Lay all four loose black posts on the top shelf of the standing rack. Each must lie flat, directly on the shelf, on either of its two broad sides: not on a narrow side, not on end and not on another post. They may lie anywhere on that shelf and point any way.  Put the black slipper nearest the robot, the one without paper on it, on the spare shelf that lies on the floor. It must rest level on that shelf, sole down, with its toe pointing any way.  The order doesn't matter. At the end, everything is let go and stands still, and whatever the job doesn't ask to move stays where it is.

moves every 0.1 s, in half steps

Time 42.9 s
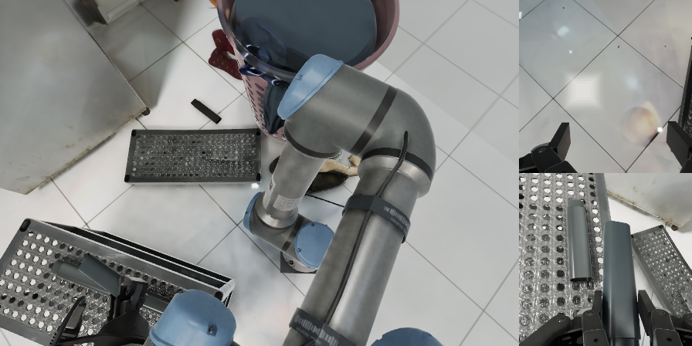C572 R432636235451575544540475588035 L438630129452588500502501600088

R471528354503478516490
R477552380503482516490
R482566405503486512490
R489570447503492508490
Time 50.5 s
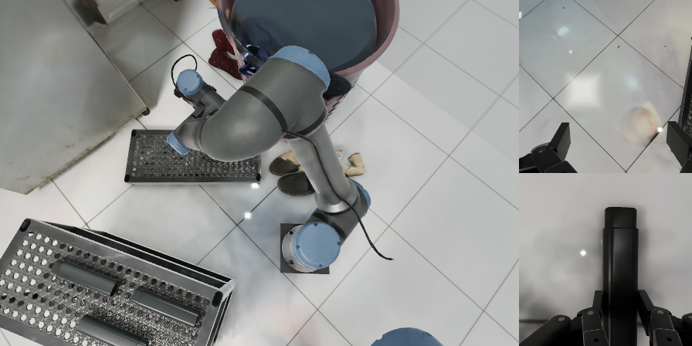C572 R443747397497597524562483577035 L438630129452588500502501600088

R497438494
R493412489500502500490
R483380471500506500490
R476372458500510500490
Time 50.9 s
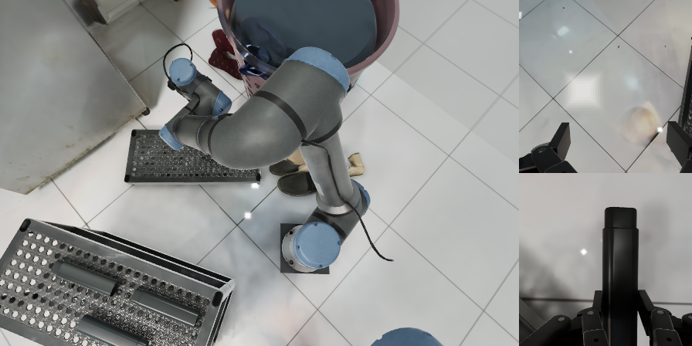C572 R442730394498597523563483576035 L438630129452588500502501600088

R468370437500516502490
R463378427498518502490
R456388414498522502490
R452396408498522500490
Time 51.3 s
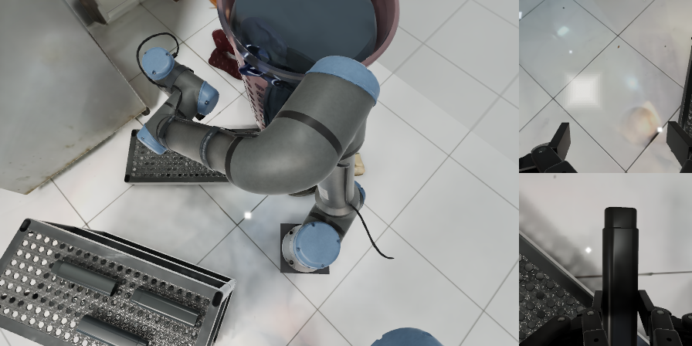C572 R435708380500598522572485568035 L438630129452588500502501600088

R449402400498524500490
R449406398498524500490
R448408394498524500490
R446412394498526500490
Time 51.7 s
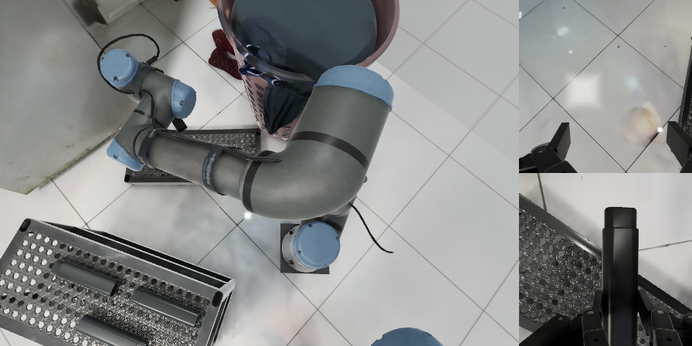C572 R426691361504598520581485556035 L438630129452588500502501600088

R446412392498526502490
R446416392500526502490
R446416388500526500490
R444418388500526500490
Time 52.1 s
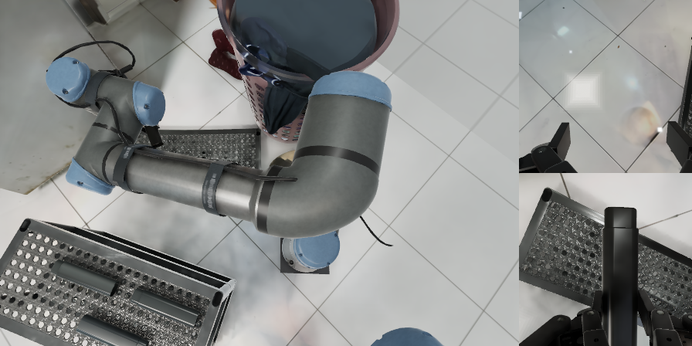C572 R417676341507598519590486542035 L438630129452588500502501600088

R444418388500526500490
R446420388500526500490
R446420386500528500490
R444426385498528500490
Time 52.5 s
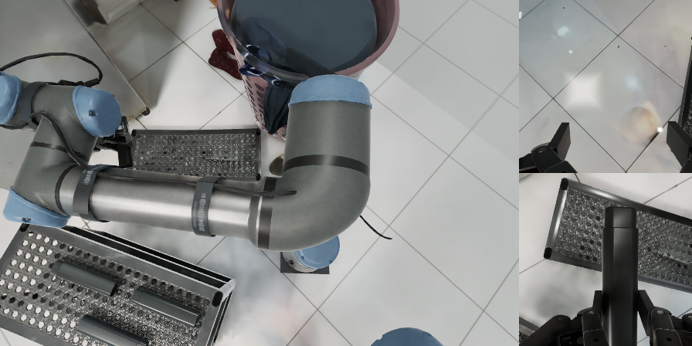C572 R407661321510598517596486526035 L438630129452588500502501600088

R444428385500526500490
R443432383500526498490
R443434381500526498490
R441438379500528498490
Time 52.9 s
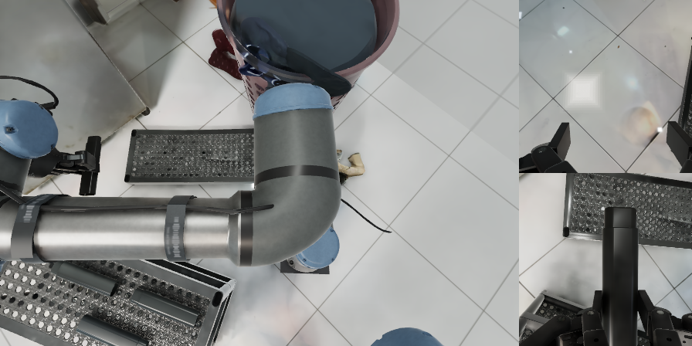C572 R397648299514598515598485509035 L438630129452588500502501600088

R439446379502528500490
R439450375502528498490
R439460373502526498490
R436466371502526498490
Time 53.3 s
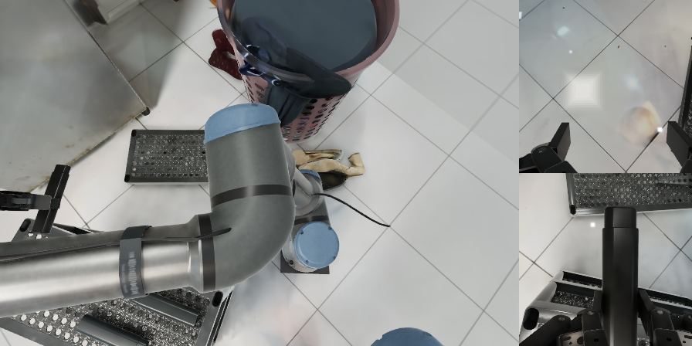C572 R386639277517598514598484492035 L438630129452588500502501600088

R436482369502526498490
R436494367502526498490
R438518371502524498490
R441532375502522498490
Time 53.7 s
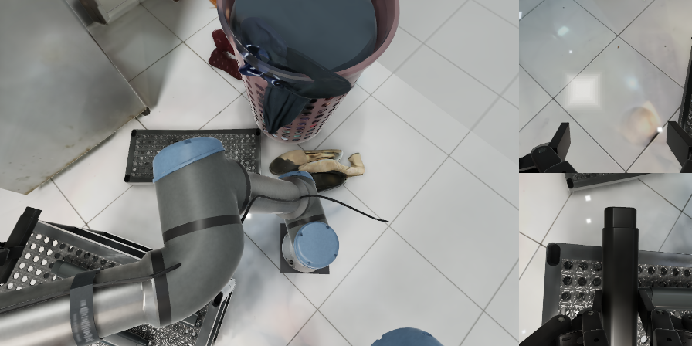C572 R374639253520597512596483476035 L438630129452588500502501600088

R453556400502518498490
R463568423502514498490
R480570458502508500490
R488562475
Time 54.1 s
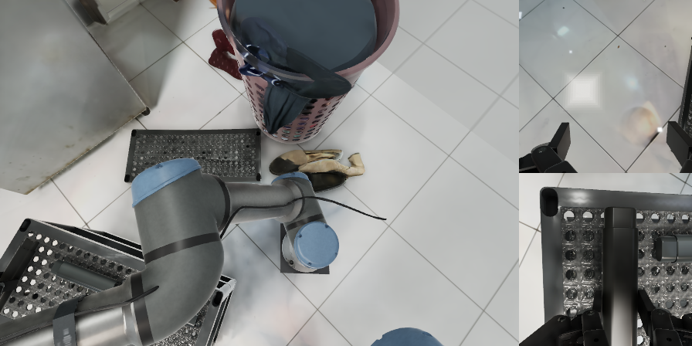C572 R368650241522597511593483468035 L438630129452588500502501600087

R497544492
R498528496
R500512498
R500504498
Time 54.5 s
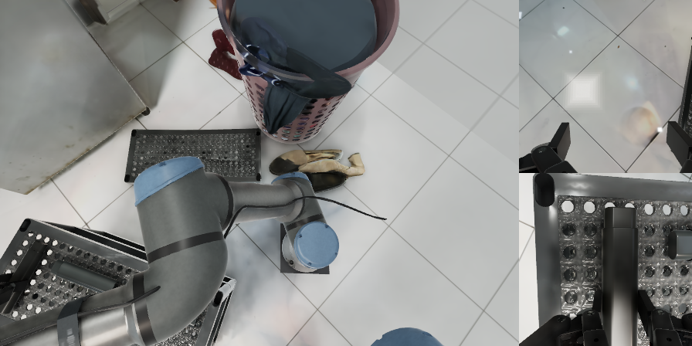C572 R368655240522597511593483468035 L438630129452588500502501600087

hold
hold
R500498498500502500523
R500498498500502500523
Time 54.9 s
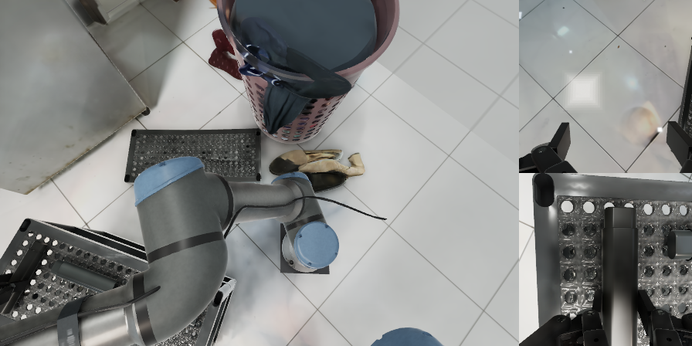C572 R368655240522597511593483468039 L438630129452588500502501600087

R500498498500500500523
R500502500500500500515
hold
hold
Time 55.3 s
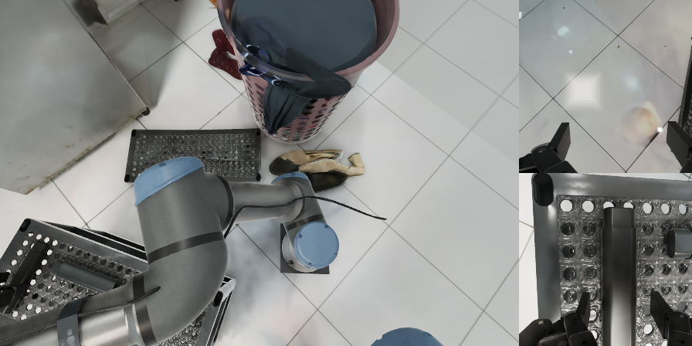C572 R368655240522597511593483468057 L438630129452588500502501600087

hold
hold
R500490502
R502478502
R511454507
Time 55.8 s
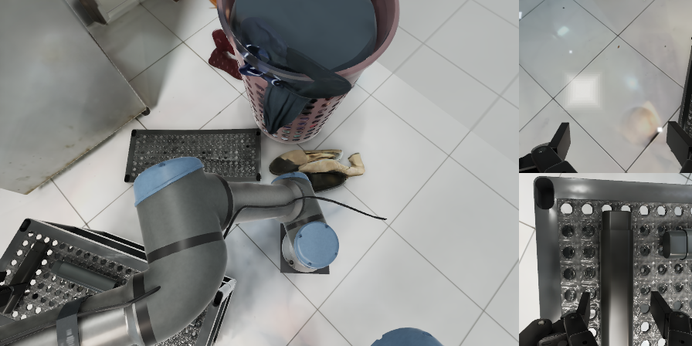C572 R368652240522597511593483467057 L438630129452588500502501600087

R521440512500502498500
R545434528500506496500
R564436541500508496500
R596452560501512494500
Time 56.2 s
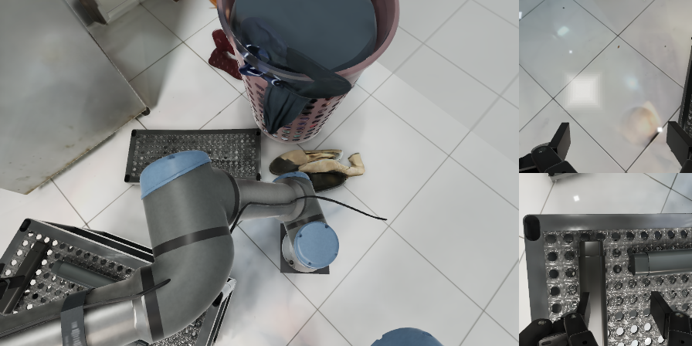C572 R377641245524596510591481464057 L438630129452588500502501600087

R613460570501514494500
R627480577501516492474
R625490577501516494474
R627508577501516492475
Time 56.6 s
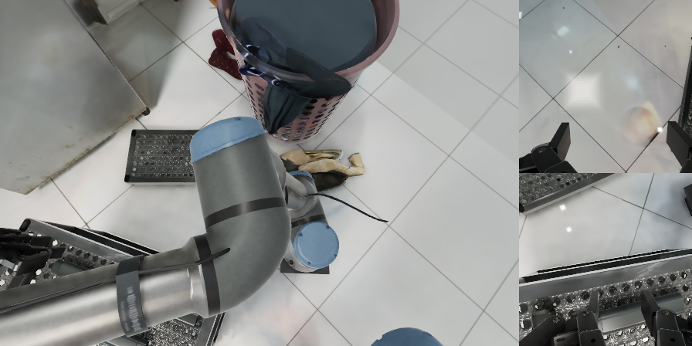C572 R399638259530595509586477455036 L438630129452588500502501600087

R625516577503518492490
R623534575503520490500
R621542574503522490500
R617556572503522490500
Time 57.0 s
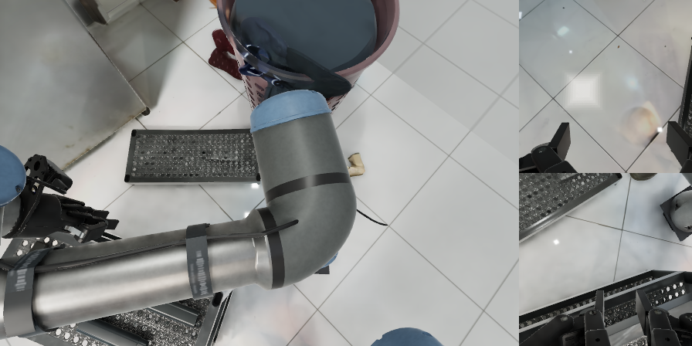C572 R419643271536593507580473446032 L438630129452588500502501600087

R615560570505522488500
R612570568507524487500
R610574567507524487500
R606582565507524487500
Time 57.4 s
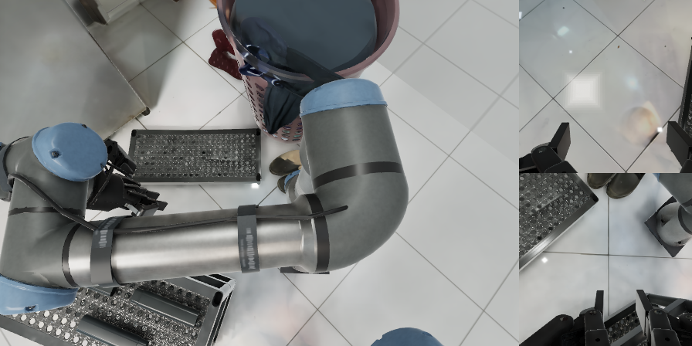C572 R442657285545589504567469432032 L438630129452588500502501600087

R604584563509524485500
R602588563509524485500
R602590561509524485500
R600594559509522485500
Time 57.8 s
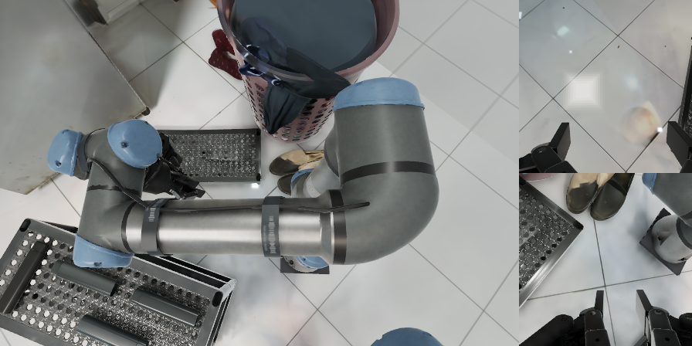C572 R461673297554584501553467422032 L438630129452588500502501600087

R597596558511522485500
R599596557513522485500
R601594555513522485500
R603592553511520485500
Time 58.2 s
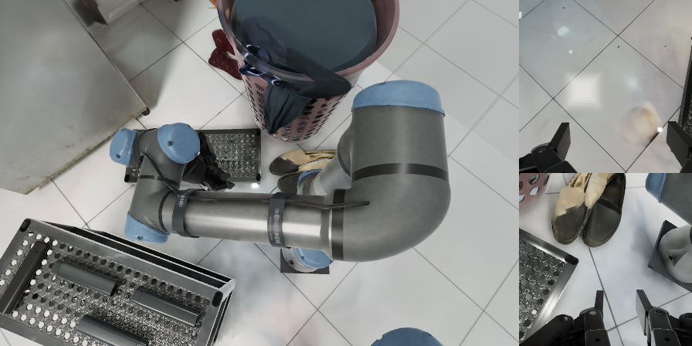C572 R479691307562579499538469413032 L438630129452588500502501600087

R605592549511518487500
R608592545511518487500
R610592540511516487500
R615588534509514487500
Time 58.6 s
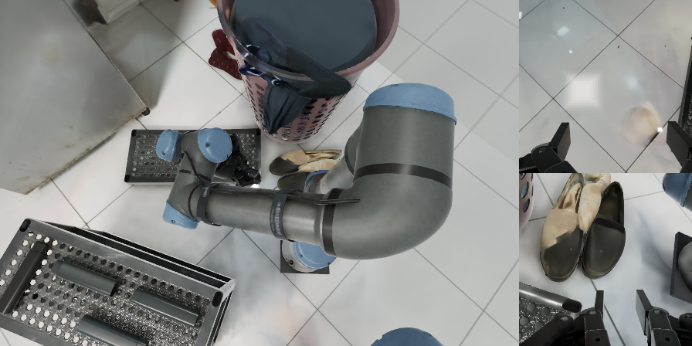C572 R499707315568574497526472407032 L438630129452588500502501600087

R619586526509512489500
R621572507507508493500
R618562496506504495500
R624550489
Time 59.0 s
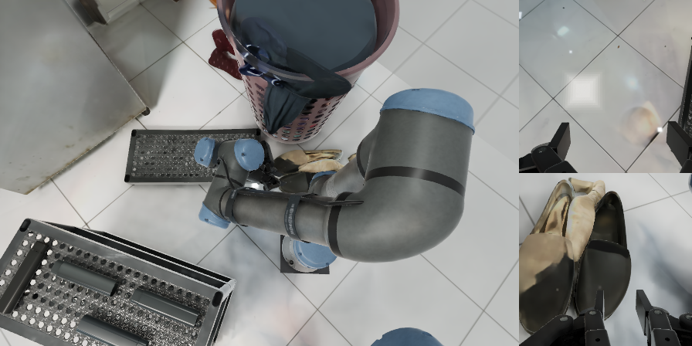C572 R521720316571571497520475405032 L438630129452588500502501600087

R634548490
R638538494
R637532500498502500500
R615522506
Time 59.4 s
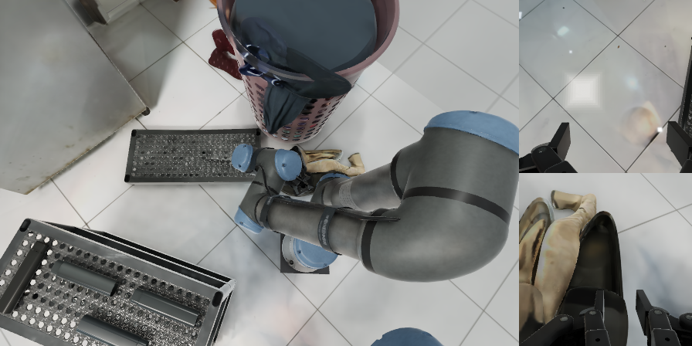C572 R545727316571571496520475405032 L438630129452588500502501600087

R597516507
R563508507
R543506504
R518502502
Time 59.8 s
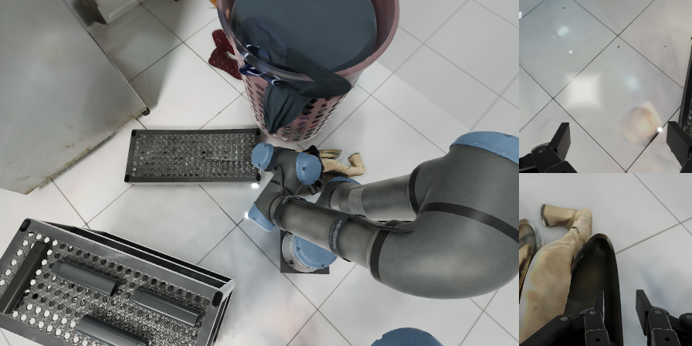C572 R557729317571571496519475405032 L438630129452588500502501600087

R508502501
hold
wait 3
R500502498498500504500
R500506498499502508500
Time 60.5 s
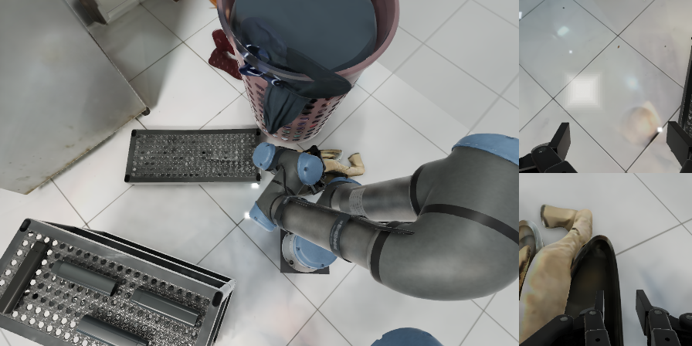C572 R557729317570571495520475405032 L438630129452588500502501600087

R495514494499504514500
R493522493500504520500
R495526492500504524500
R499528492498506528500
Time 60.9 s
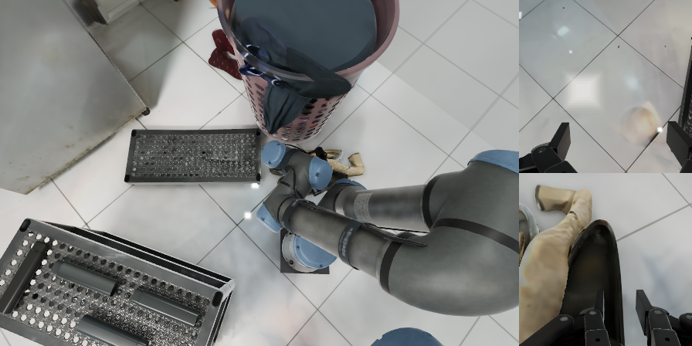C572 R556733316560580493520477405032 L438630129452588500502501600087

R505528493498506524500
R509530493500506522500
R511534493501504514500
R511536493501502510500
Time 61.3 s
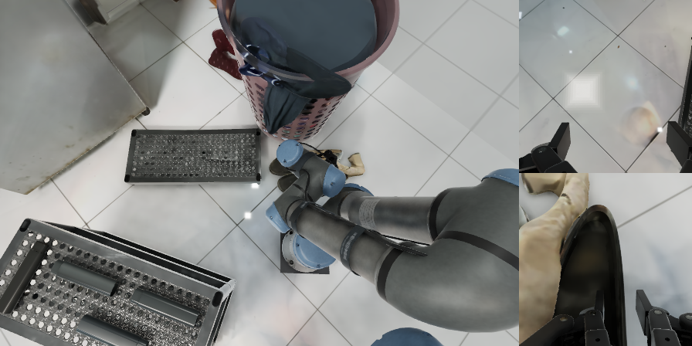C572 R558738315550586492520480404032 L438630129452588500502501600087

R509530493
R508522495
R504510498
R502504500
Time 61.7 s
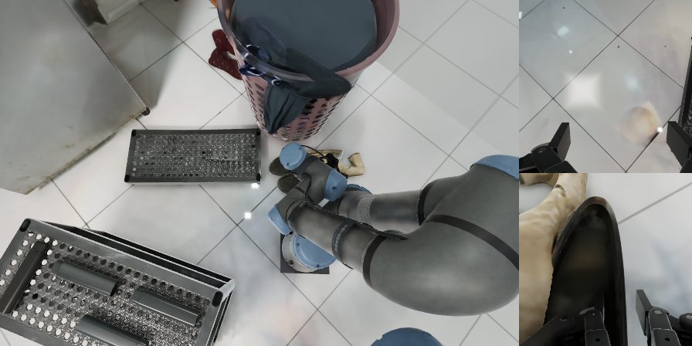C572 R559742314548587492520480404032 L438630129452588500502501600087

hold
hold
hold
R500498500500500500468
R500498500500500500468
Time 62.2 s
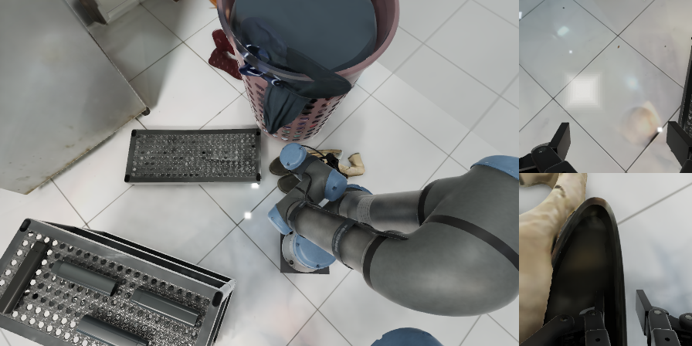C572 R559742314548587492520480404023 L438630129452588500502501600087

R498498500500500500468
R498500500500500500485
R498500500500500500493
R500500500500500500493
R500500500500500500493
R498496498
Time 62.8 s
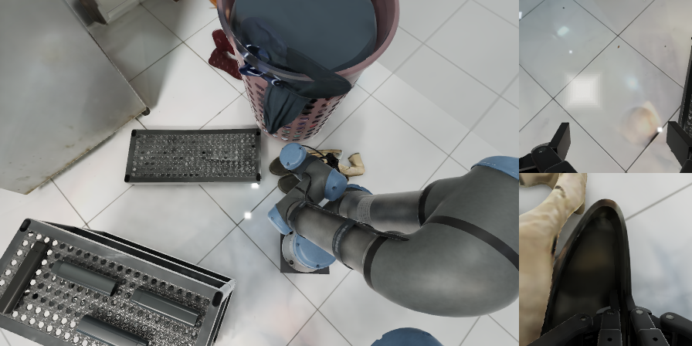C572 R559742314548587492520480404007 L438630129452588500502501600087

R496490496
R485480493496498496493
R475474492495496492493
R469474493493494489493
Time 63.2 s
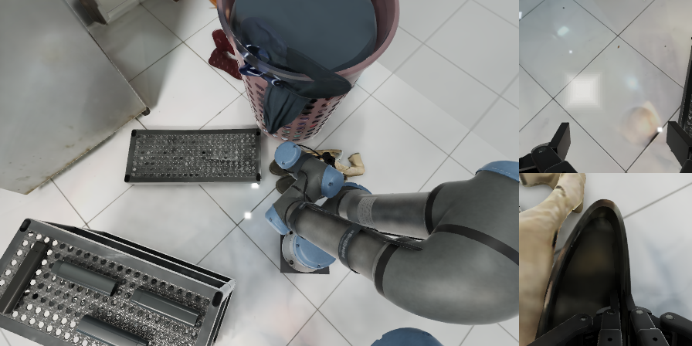C572 R556739313551585490521477405007 L438630129452588500502501600087

R469478495493494487493
R463474493495496486493
R459468490499498488493
R448454484506502495493
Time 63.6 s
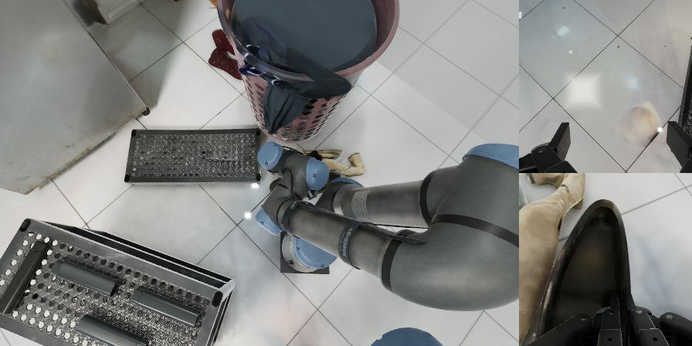C572 R551734311558581490521473406007 L438630129452588500502501600087

R442444481512506499493
R436438478516510505493
R438438477518512504493
R436446484517512507493
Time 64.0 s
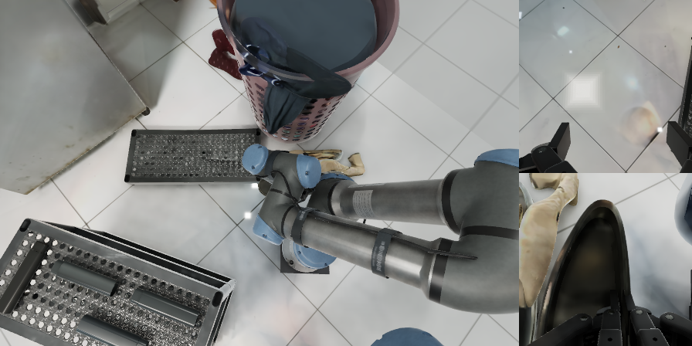C572 R539723307556583494516483403007 L438630129452588500502501600087

R435454492515510507493
R428468502511508507493
R420476509509504507493
R408490522505500508493
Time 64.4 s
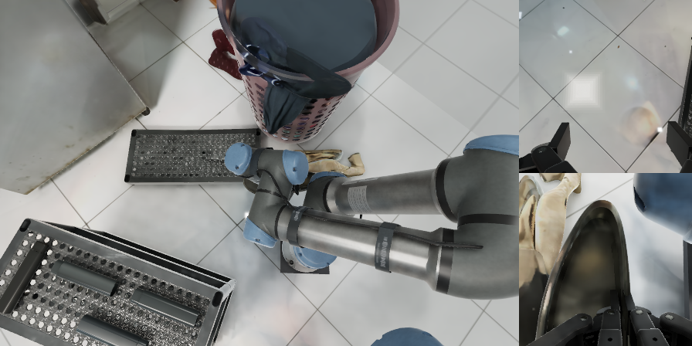C572 R527717308553585497512490401006 L438630129452588500502501600087

R400500531501498508493
R395512543497496506493
R394516550494494505493
R392518554494492505493
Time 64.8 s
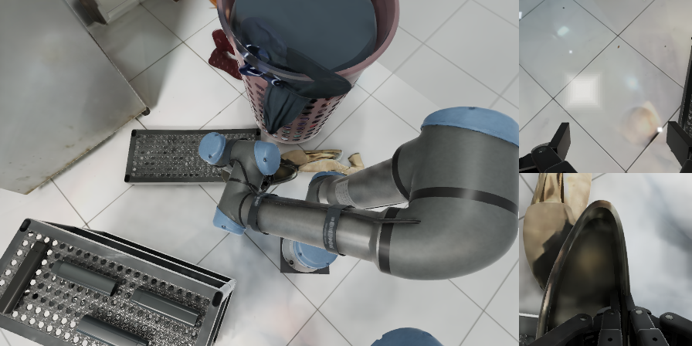C572 R506719316549587498516489402006 L438630129452588500502501600087

R392514556496494504493
R395508557498494504493
R393504560
R399498559500496502493
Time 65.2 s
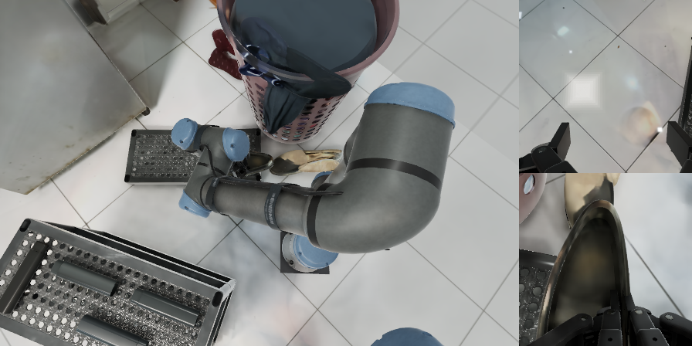C572 R486720327547588498519488403006 L438630129452588500502501600087

R403496557502498502493
R416498552
R426506545502500502494
R445516535
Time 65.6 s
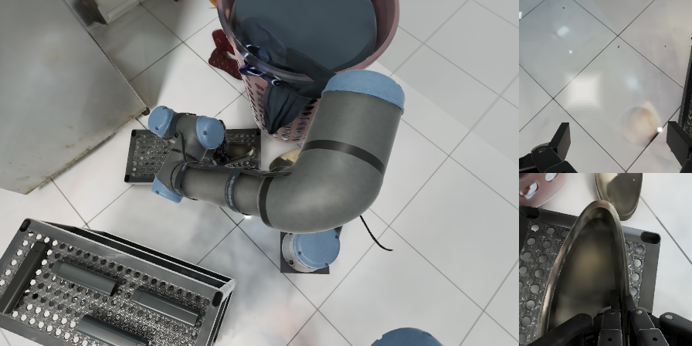C572 R471721336546589500520489403006 L438630129452588500502501600087

R456524528
R474532518
R481536512
R492528505
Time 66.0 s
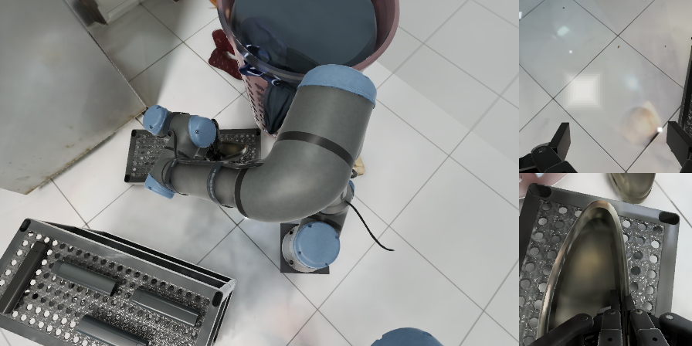C572 R465726339545589500520490403006 L438630129452588500502501600087

R496520502502500500494
R500508500
R502506500
hold
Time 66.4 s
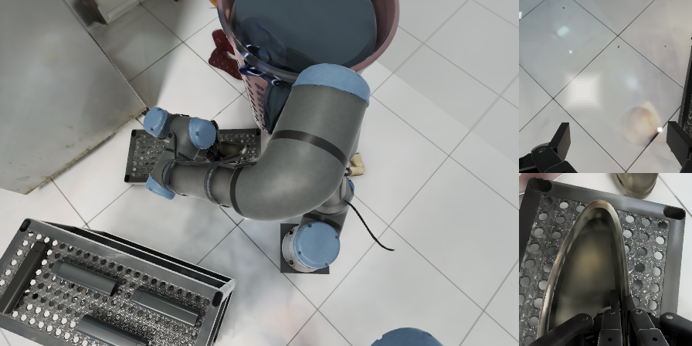C572 R465728339545589501520491402006 L438630129452588500502501600087

hold
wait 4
R500498500500500500526
R500498500500500500526
R500498500500500500526
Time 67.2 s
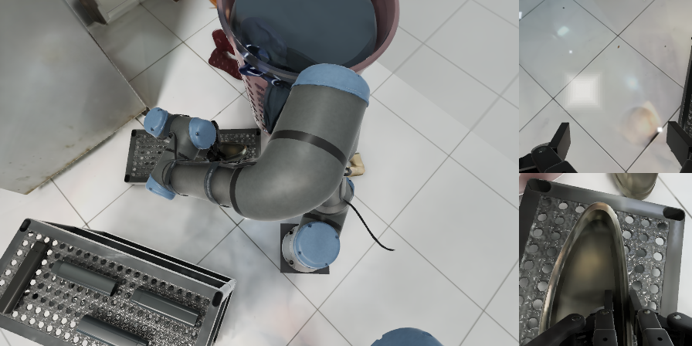C572 R465728339546589501520490403023 L438630129452588500502501600087

R498498500500500500515
R496488500
R492476501
R482448502
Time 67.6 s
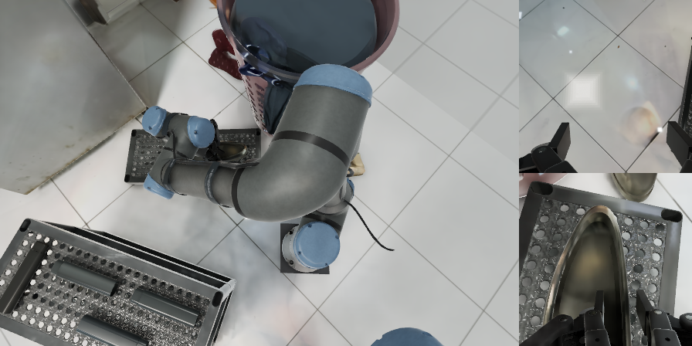C572 R465725339546589501520490403032 L438630129452588500502501600087

R476428502
R470414503
R472414502
R478434502
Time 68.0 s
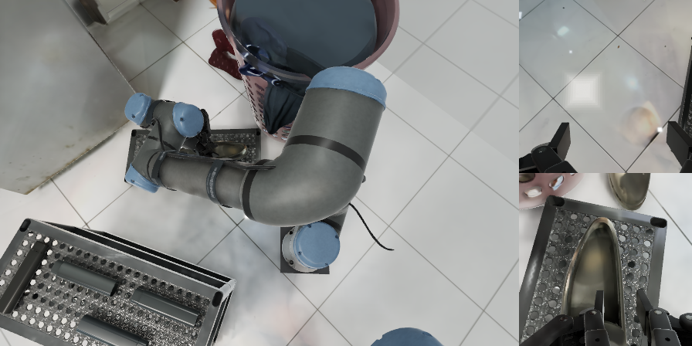C572 R460711340546589501520490403032 L438630129452588500502501600087

R484456499
R494482499
R496492498
hold
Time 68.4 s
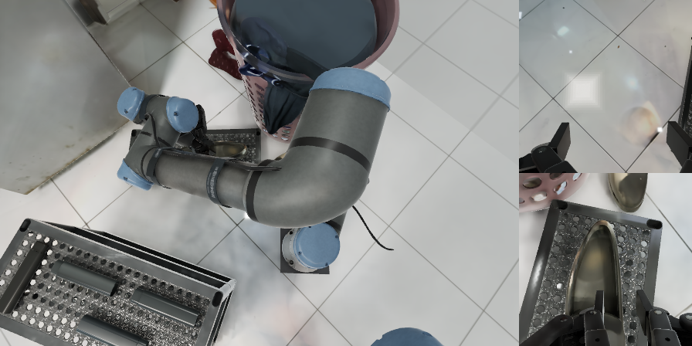C572 R459707340546589501520490403032 L438630129452588500502501600087

hold
hold
hold
hold
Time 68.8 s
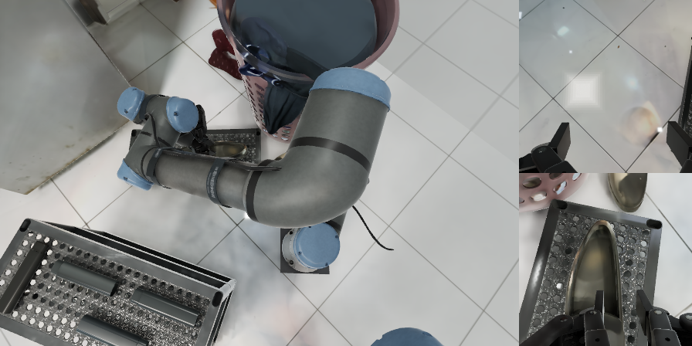C572 R459707340546589501520490403032 L438630129452588500502501600087

hold
hold
hold
hold
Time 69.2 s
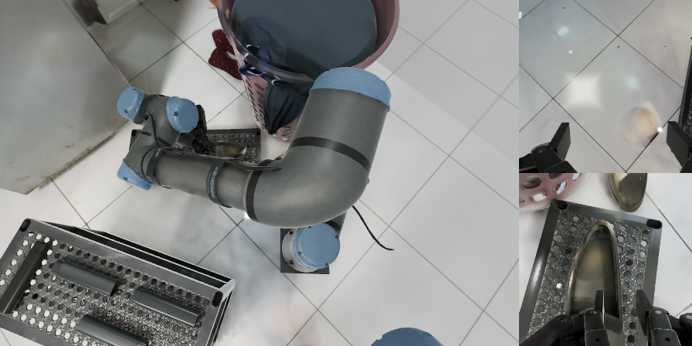C572 R459707340546589501520490403032 L438630129452588500502501600087

hold
hold
hold
hold
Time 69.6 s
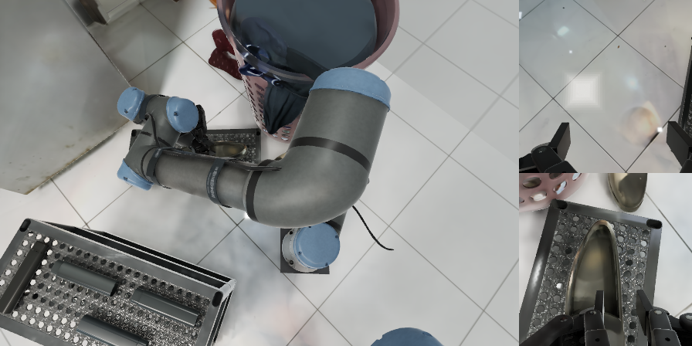C572 R459707340546589501520490403032 L438630129452588500502501600087

done
